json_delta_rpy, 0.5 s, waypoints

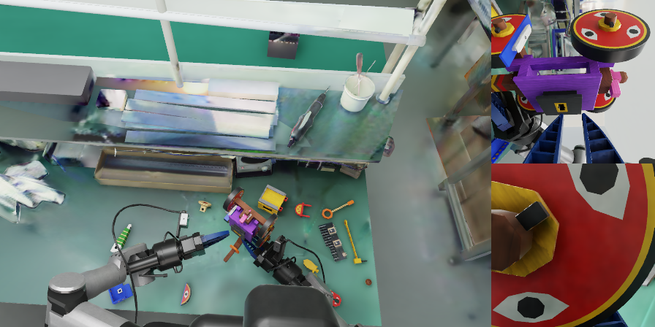R 382 50 124, 62 78 6, 68 -50 -54, 21. L 340 113 275, 39 -92 0, 0 0 100, 21. Camera 57 56 1356, 45 1 -89, 6 -100 2

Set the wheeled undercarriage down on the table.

{"right": {"position": {"x": -0.1, "y": 0.1, "z": 0.1}, "rotation": {"roll": 0.0, "pitch": 0.0, "yaw": 0.1}, "grip": 0.06}, "left": {"position": {"x": -1.6, "y": -0.7, "z": -16.3}, "rotation": {"roll": -0.2, "pitch": 0.5, "yaw": 1.1}, "grip": 0.20}}
